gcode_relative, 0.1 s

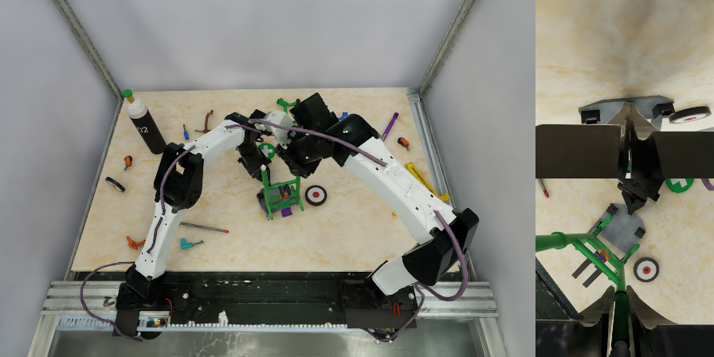R 264 -82 251, 32 47 -82, 87 -50 5, 12. L 350 -6 15, -14 -26 -96, 52 -84 15, 0. Camera -158 -46 946, 49 4 -87, 1 -100 -4

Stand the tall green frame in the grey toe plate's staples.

T1 G91 G1 X-0.1 Y-0.1 Z-0.7 A-0.2 B0.2 C0.1 S0.0
T2 G91 G1 X0.0 Y0.0 Z0.0 A-0.1 B0.3 C0.0 S0.0
